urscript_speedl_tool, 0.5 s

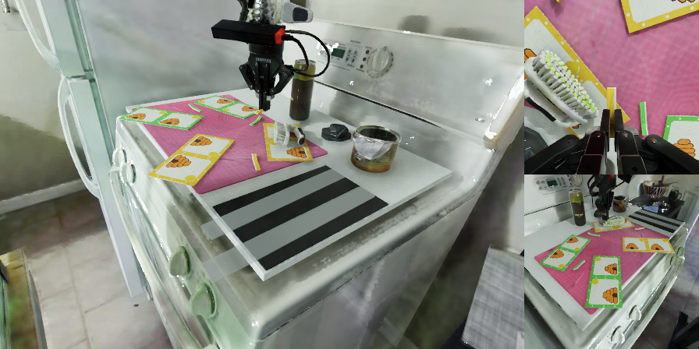R 16 224 654, 3 100 2, -82 2 57, 8. Camera 348, 2 54 84, 100 -4 0

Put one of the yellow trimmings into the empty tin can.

speedl(in_tool([-0.028, -0.260, -0.037, 0.08, -0.17, 0.00]), a=5)
rq_move(255)
